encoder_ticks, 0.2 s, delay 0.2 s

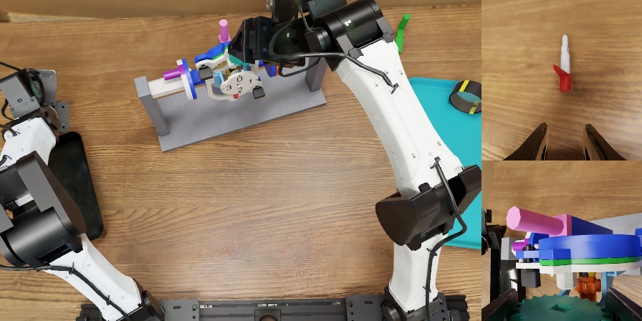R joints 24 120 132 -65 -26 28, 442 37 305, 32 63 -71, 22 -78 -59, 59. L joints 28 117 76 -9 -8 27, 450 506 76, 50 40 -77, 14 -91 -38, 25. Camera 30 42 908, 33 2 -94, -2 -100 -2
2326,3412,3554,1304,1747,2367,59,2364,3382,2908,1941,1960,2356,25

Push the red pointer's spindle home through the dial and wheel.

2343,3416,3552,1306,1769,2367,47,2364,3382,2908,1941,1960,2356,24
